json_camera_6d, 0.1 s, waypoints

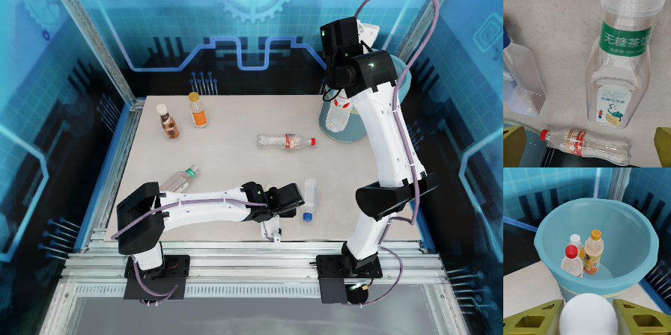R 269 -264 642, 49 -41 77, 86 40 -33, 30. L 77 116 790, 24 6 97, -97 2 24, 84. Camera 852, -1 -50 -86
{"right": {"position": [0.269, -0.264, 0.642], "rotation": [0.175, -0.819, -0.546, 0.855, 0.401, -0.328], "gripper": 0.030}, "left": {"position": [0.077, 0.116, 0.790], "rotation": [0.005, 0.998, -0.064, -0.970, 0.021, 0.243], "gripper": 0.084}}

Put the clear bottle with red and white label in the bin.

{"right": {"position": [0.269, -0.277, 0.627], "rotation": [0.215, -0.759, -0.615, 0.846, 0.459, -0.271], "gripper": 0.000}, "left": {"position": [0.069, 0.123, 0.790], "rotation": [-0.036, 0.996, -0.079, -0.978, -0.019, 0.209], "gripper": 0.085}}
